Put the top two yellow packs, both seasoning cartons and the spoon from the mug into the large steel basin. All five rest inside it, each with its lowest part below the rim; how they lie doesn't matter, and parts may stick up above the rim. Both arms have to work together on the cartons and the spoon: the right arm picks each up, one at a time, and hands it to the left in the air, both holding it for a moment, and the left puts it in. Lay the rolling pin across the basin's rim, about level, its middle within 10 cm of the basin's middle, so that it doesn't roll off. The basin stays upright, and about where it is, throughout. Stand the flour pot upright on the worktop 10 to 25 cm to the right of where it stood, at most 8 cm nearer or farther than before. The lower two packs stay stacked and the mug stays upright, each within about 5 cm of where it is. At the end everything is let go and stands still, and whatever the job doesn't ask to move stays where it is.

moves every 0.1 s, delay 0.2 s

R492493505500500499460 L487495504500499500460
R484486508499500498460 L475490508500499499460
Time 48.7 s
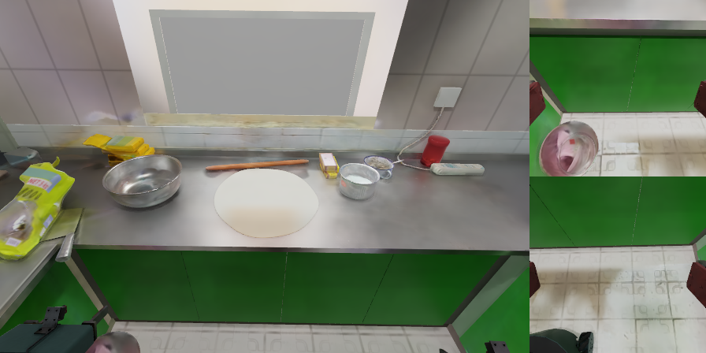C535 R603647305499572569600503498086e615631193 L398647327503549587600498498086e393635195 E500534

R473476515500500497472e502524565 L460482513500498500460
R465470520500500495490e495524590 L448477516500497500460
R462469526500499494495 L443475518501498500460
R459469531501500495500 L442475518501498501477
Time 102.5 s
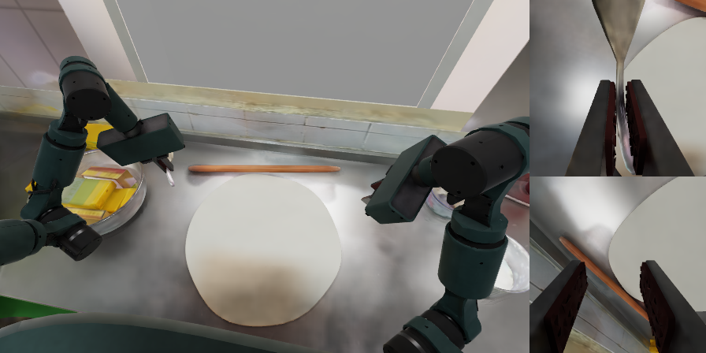C550 R555607330486590542437525426030e568608268 L431617359514598516597484516005e389604314 E510550

L434501498500505506496
L434501497500505505496
L433501497501505505496
L433502496501505505496
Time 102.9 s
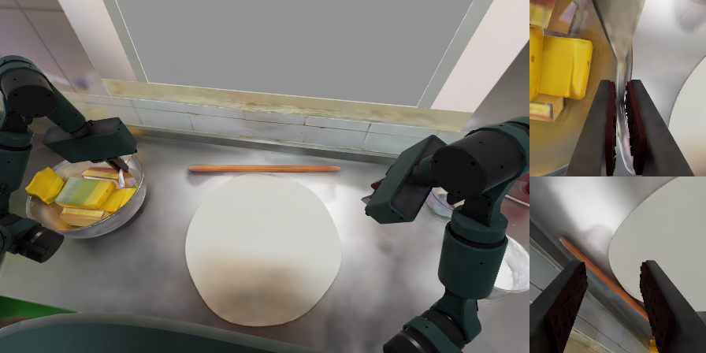C550 R555607330486590542437525426030e567608268 L402617358507598517599492507005e369602308 E510550

L439506496500504505496
L444510497500503505496
L467524498500502503496
L489537498
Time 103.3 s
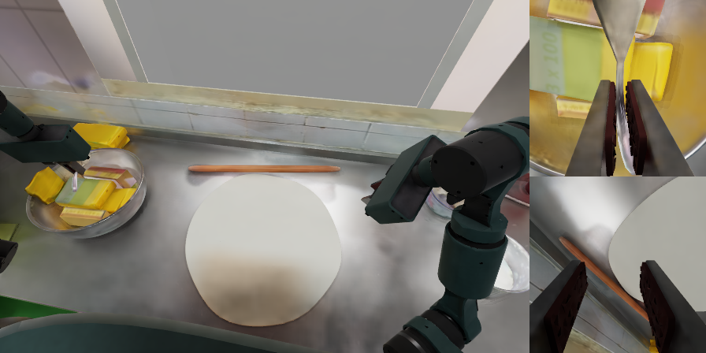C550 R555607330486590542437525426030e567608268 L378619358501598518600499500005e355600298 E510550

L497533498
Re495499498 L499524499
Re495499498 L500518500
L500516500
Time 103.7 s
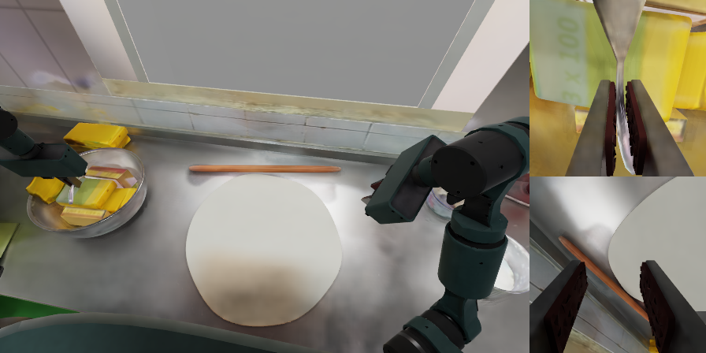C550 R555607330486590542438525426030e567608268 L372632357500598518600501499005e352605289 E510550

L500509500500500500522
L500503499500500500522
L501501500500500500511
hold
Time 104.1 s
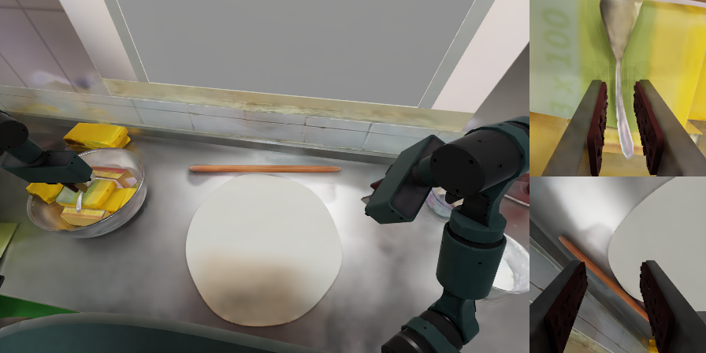C550 R555607329486590542438525426030e566608267 L372636357500598518600501499020e352606287 E510550

hold
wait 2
L500486500
L500471500
L515463505502505499517
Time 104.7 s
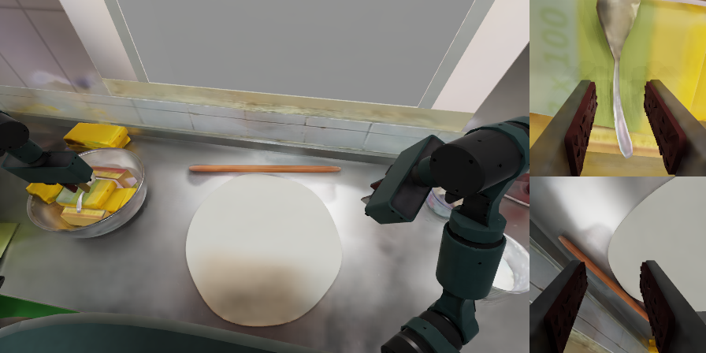C550 R555607329486590542438525426030e566608267 L372636357500598517600501499026e353606288 E510550

L529459509502509499517
L547474515503515499505
L561490520505521498500
L565495519505522497500
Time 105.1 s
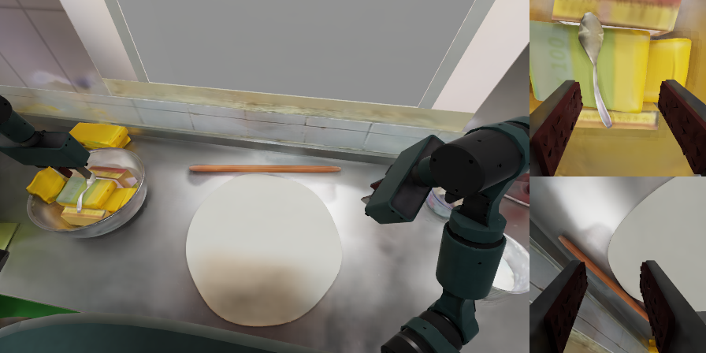C550 R555607330486590542438525426030e566608267 L384620361503598520599500486043e356600299 E510550

L565496519505521497500
L565499520505521497500
L565500519505522498500
L565503518505523498500
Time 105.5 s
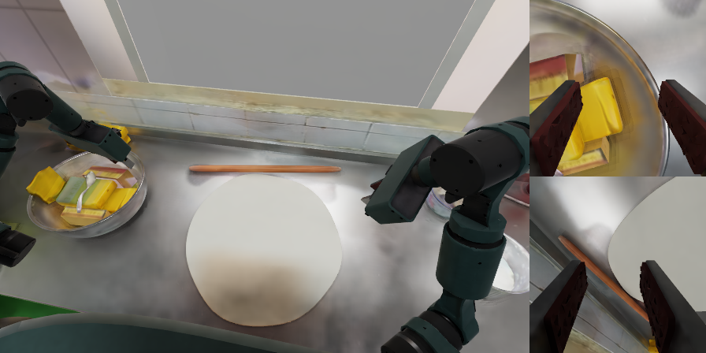C550 R555607330486590542438525426030e566608267 L413620368515596524588498453043e366599309 E510550

L565505519505523497500
L564508519504523497500
L564511518505523497500
L563514517505524497500
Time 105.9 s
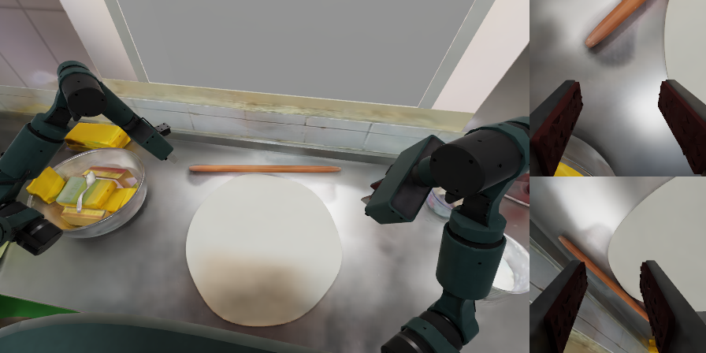C550 R555607329486590542438525426030e566608267 L441623376527594523566499425043e379598317 E510550

L563516517505524497500
L563517518505524497500
L562518517505525497500
L559516516505523497500
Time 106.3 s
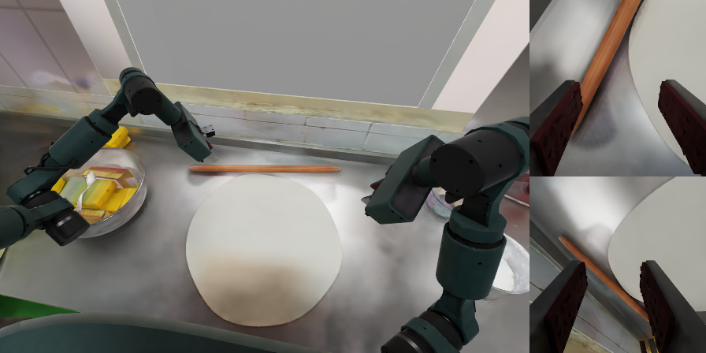C550 R555607329486590542438525426030e566608267 L465629383537591519538504407043e392595322 E510550

L557515515504521498500
L543511511503516498500
L530506507502511498500
L515502503501505499500
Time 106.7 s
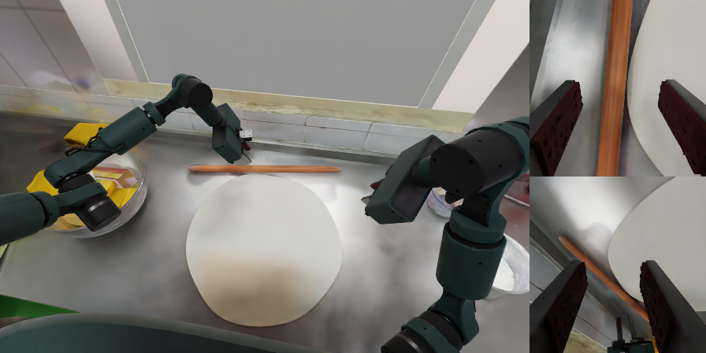C550 R556607329486590542437525426030e566608267 L492638389546588509501510400043e411588326 E510550

L505498501
hold
hold
hold
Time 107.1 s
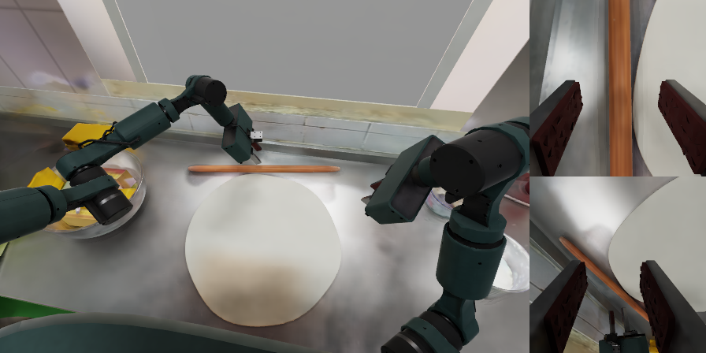C550 R555607329486590542438525426030e566608267 L495639390547588508497510401043e416585327 E510550

hold
L500512501501500500492
L501523502502499500492
L501528502502499500500
L502528502502499500500
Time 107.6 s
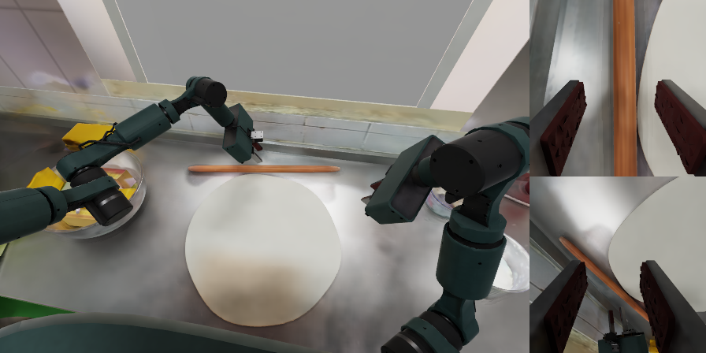C550 R555607329486590542438525426030e566608267 L495642391547588510498512401037e416587326 E510550

L503522501
L504515501
L505511501
L505510501
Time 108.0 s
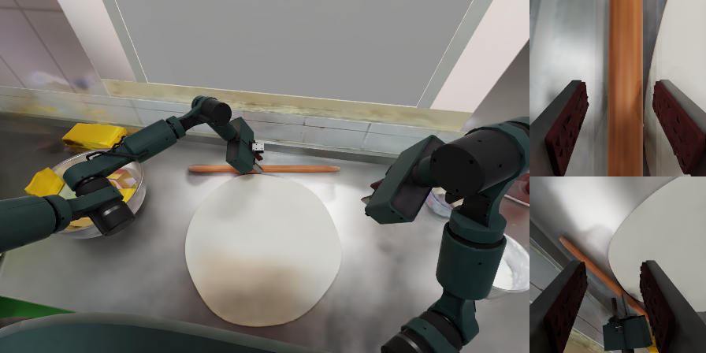C550 R555607329486590542438525426030e566608267 L496652392547587512499514401036e418590325 E510550

L503506501500500500473
L502502501500500500473
L501501500501500500487
L500500500501500500487
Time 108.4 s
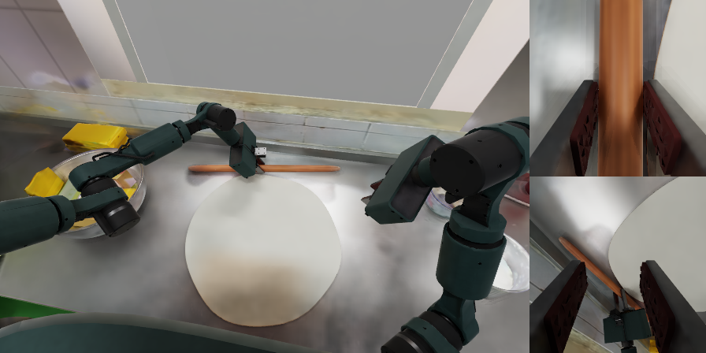C550 R555607329486590542438525426030e566608267 L498656392547588512499514401024e420590324 E510550

L499500500500500500487
hold
hold
L498487495
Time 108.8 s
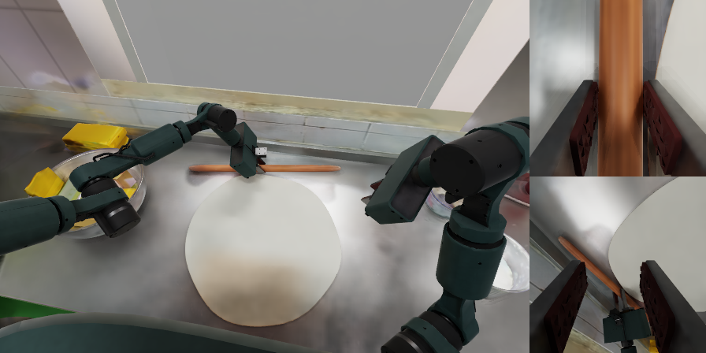C550 R555607329486590542438525426030e566608267 L498656392547588512499514401024e419591324 E510550

L497473491
L494459487
L492448482
L484446481500502500490
L477447480500504500490
